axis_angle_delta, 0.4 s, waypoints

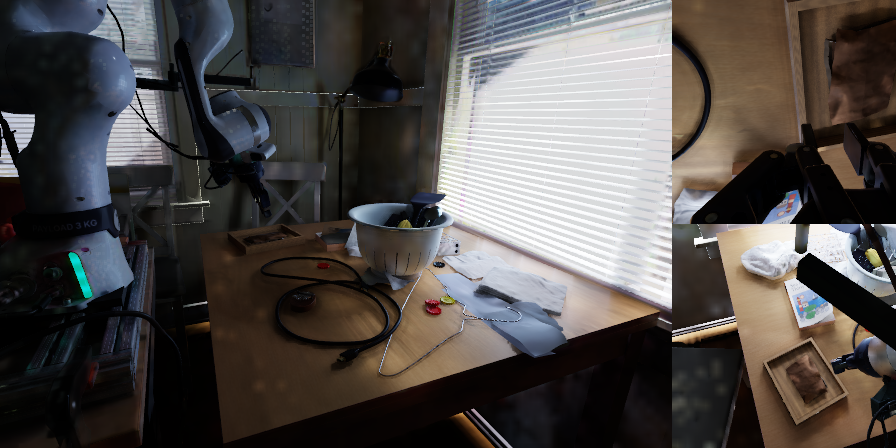R 395 344 122, 33 14 -94, -5 99 13, 28. Camera 148 -682 387, 41 87 -28, 91 -42 1

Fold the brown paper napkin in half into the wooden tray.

done
